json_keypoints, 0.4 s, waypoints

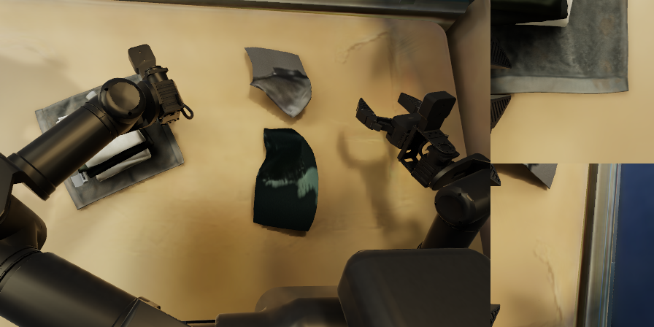R 483 -235 140, 81 13 -57, 15 -99 0, 108. L 464 333 30, 10 21 -97, 42 -90 -15, 28. Camera 159 193 846, 20 -11 -97, -2 -99 11
{"right": {"points": [385.1, -250.2, 208.2, 473.1, -171.8, 140.4, 492.6, -298.1, 140.1]}, "left": {"points": [452.4, 307.9, 146.7, 474.0, 311.0, 26.2, 453.9, 354.2, 33.4]}}

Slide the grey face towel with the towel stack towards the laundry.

{"left": {"points": [450.5, 309.3, 135.2, 472.3, 310.6, 14.7, 453.1, 354.2, 21.4]}}
